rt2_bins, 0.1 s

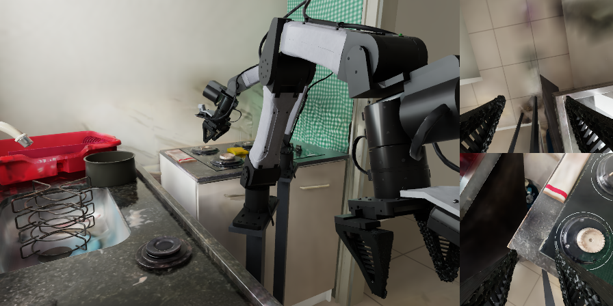R 306 -203 112, 48 -8 -87, -22 -97 -4, 57. L -274 573 137, -19 26 -95, 80 60 0, 94. Camera -186 922 348, 33 -91 -23, -94 -34 0

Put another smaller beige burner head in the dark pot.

0 117 109 126 128 129 116 86 128 128 128 128 128 128 0
